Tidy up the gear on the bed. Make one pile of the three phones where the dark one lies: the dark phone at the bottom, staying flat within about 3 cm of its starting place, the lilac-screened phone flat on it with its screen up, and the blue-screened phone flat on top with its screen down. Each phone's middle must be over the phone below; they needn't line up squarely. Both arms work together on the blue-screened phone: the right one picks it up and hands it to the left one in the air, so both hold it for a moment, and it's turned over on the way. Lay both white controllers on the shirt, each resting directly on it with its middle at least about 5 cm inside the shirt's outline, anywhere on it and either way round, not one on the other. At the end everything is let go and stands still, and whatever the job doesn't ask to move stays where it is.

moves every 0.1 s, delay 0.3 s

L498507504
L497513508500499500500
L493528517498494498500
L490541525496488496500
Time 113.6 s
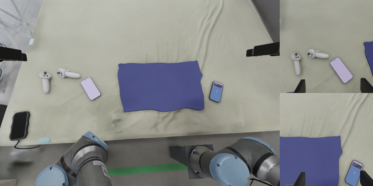C570 R598580315495586551600501509088 L407580306497586551600502502087

L486558535493476493500
L483571542489466490500
L481581548487458488500
L481587551485453486500
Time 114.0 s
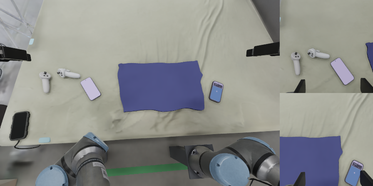C570 R598580315495586551600501509088 L405586310496587549600501507087

L480590553485450486500
L481592553484448486500
L480592554484447486500
L480592554484447486500
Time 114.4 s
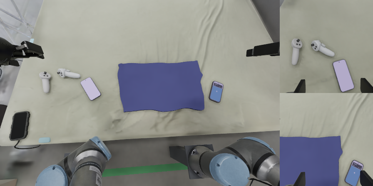C570 R598580315495586551600501509088 L400604321491592538592493538087

L480592554484447485500
L481593553483447485500
L482590549485452487500
L484588545486458488500
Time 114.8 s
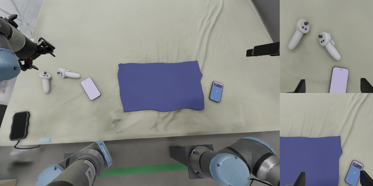C570 R598580315495586551600501509088 L396626333490597520566491575087

L487577535490469492500
L491567527493479494500
L494550517496488497500
L497536511498494498500
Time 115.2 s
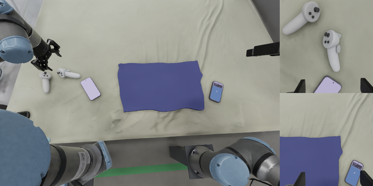C570 R598580315495586551600501509088 L391648345497600505530496595087

L498522506499497499500
L499513503
L500507502
L500504501
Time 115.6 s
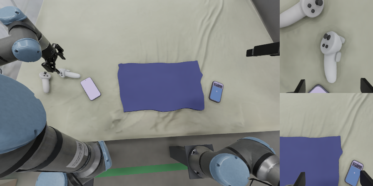C570 R598580315495586551600501509088 L389661350500600500517500599087

L500502500
L500502500
hold
hold
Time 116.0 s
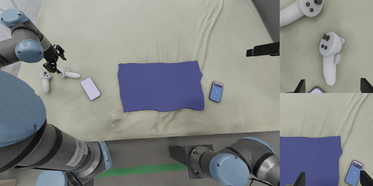C570 R598580315495586551600501509088 L389663351500600500516500599087

hold
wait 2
L501506500500501500470
L501512500500501500470
L501525500500502500470
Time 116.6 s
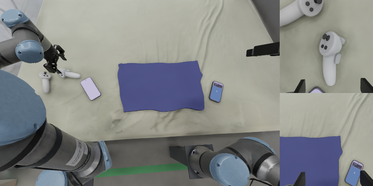C570 R598580315495586551600501509088 L389663351500600500516500599087

L502537499500503500490
L502549499500503500482
L502557499500503500500
L502554500
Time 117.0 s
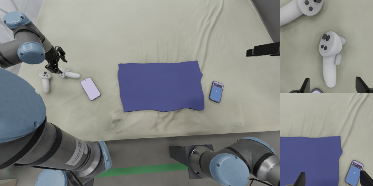C570 R598580315495586551600501509088 L389666351500600500517500599068

L501549500
L501538500
L501529500
L501518500500501500460
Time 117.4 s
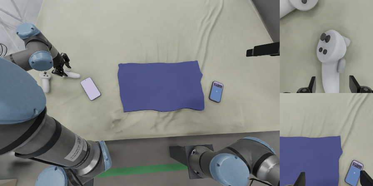C570 R598580315495586551600501509088 L389679351501600500519500598057

L501510500500501500460
L501504500500500500460
hold
L501499500500500500460
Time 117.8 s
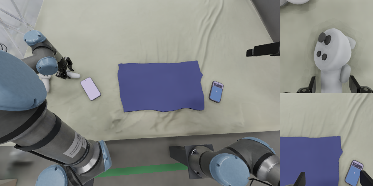C570 R598580315495586551600501509088 L390686351501600500519500598057

L501498500500500500462
L501496500500500500462
L501495500500500500462
L501489500
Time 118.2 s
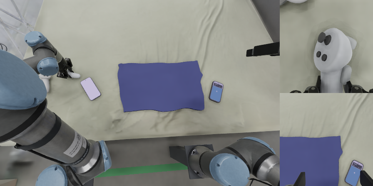C570 R598580315495586551600501509088 L390687351501600500519500598038

L500483501
L500472501
L500462501
L500461501
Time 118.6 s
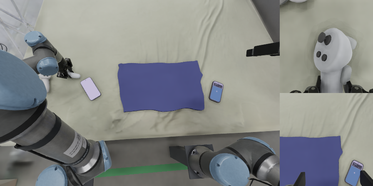C570 R598580315495586551600501509088 L390686350501600499519501598038

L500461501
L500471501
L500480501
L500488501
